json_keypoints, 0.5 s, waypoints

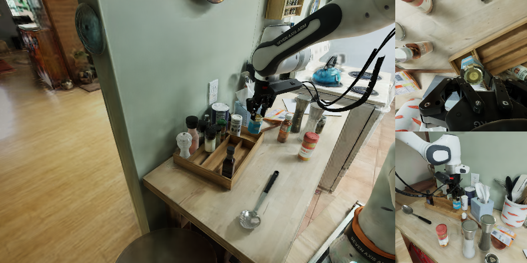R 498 -118 159, 1 0 -100, 13 99 0, 48. Camera 40 527 592, 67 -48 -56, -58 -81 0
{"arm": {"points": [495.9, -118.3, 279.5, 493.1, -151.8, 159.4, 502.1, -84.5, 159.6]}}

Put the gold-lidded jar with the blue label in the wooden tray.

{"arm": {"points": [528.1, -118.0, 216.2, 525.4, -132.5, 96.3, 530.4, -104.7, 96.2]}}
